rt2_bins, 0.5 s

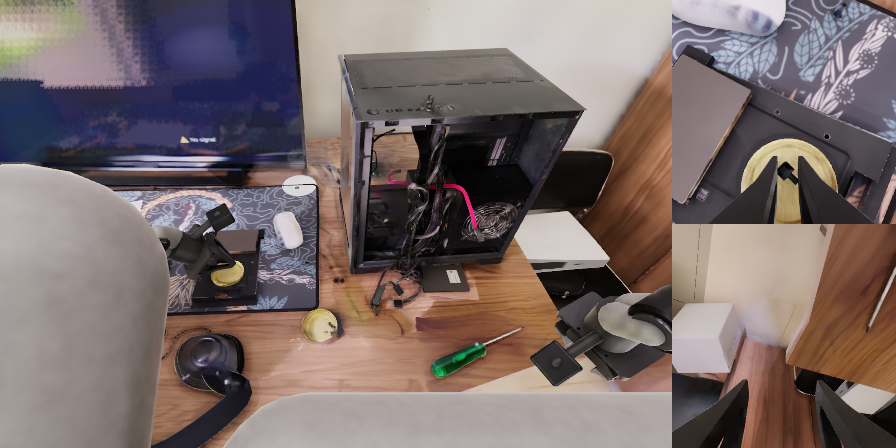R 279 -319 115, 8 -20 -98, 91 41 -1, 42. L 506 289 55, 32 -53 -79, -85 -52 1, 13. Base. Camera 64 60 616, 70 0 -71, 0 -100 0

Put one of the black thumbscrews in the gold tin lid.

0 128 128 128 128 128 128 137 130 134 119 126 127 123 255 128 128 128
